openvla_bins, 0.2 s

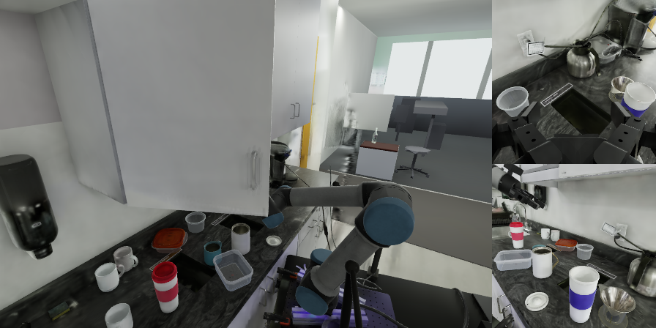R -12 137 1154, -16 16 97, 98 -7 17, 84. Camera 866, 0 -94 -35

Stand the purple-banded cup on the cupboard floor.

152 152 158 130 148 136 254
